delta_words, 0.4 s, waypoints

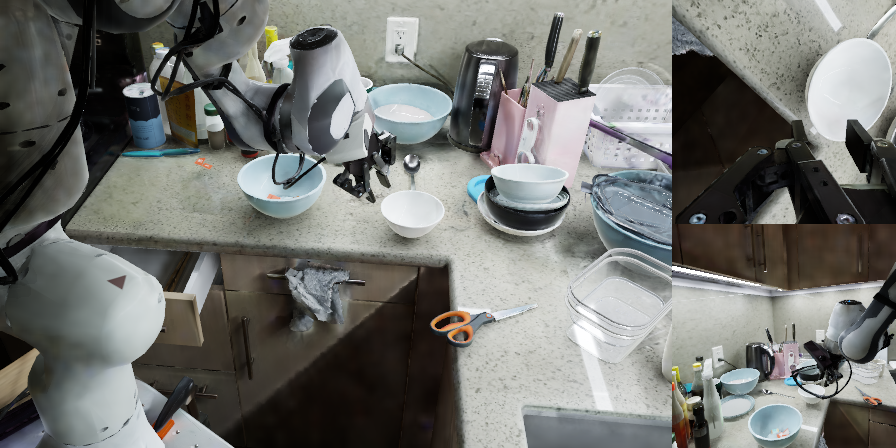R 74 617 929, 30 92 27, 69 -40 60, 32. Camera 766, 0 60 80, 100 0 0

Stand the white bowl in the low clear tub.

R right 27 down 72 away 20 tipaway 0 open 1
